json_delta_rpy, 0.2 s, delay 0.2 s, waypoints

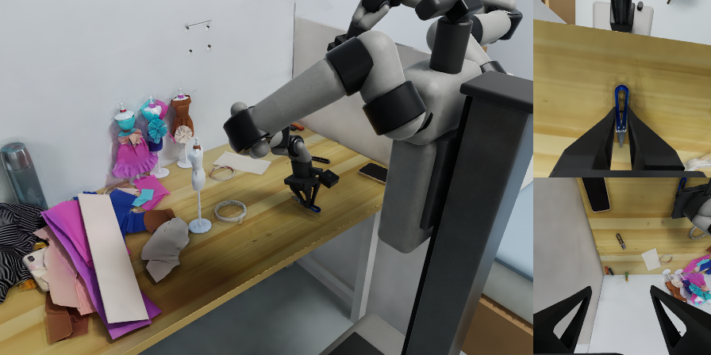R 369 -180 351, 30 -1 -95, 4 100 0, 90. L 281 40 26, -25 -3 -97, -9 100 0, 17. Camera -409 805 772, 63 -55 -54, -66 -75 0

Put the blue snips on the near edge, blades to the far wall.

{"right": {"position": {"x": -1.5, "y": 1.3, "z": 2.0}}, "left": {"position": {"x": -2.8, "y": -1.5, "z": -10.3}, "rotation": {"roll": 0.0, "pitch": 0.6, "yaw": -3.5}, "grip": 0.00}}
